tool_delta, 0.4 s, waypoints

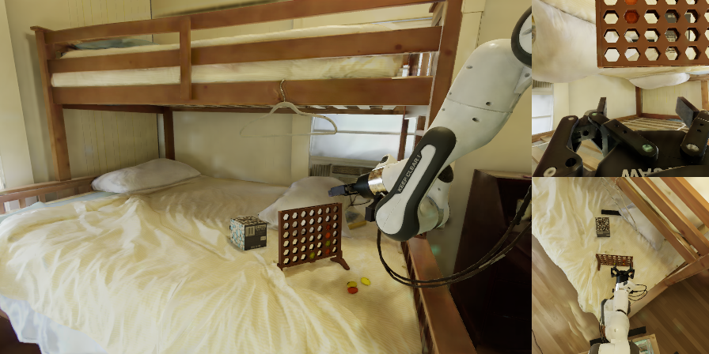R 259 230 855, -40 40 83, -90 -1 -43, 88. Camera 628, 1 21 98, 100 -3 0

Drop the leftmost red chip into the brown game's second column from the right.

R501497492502503498499
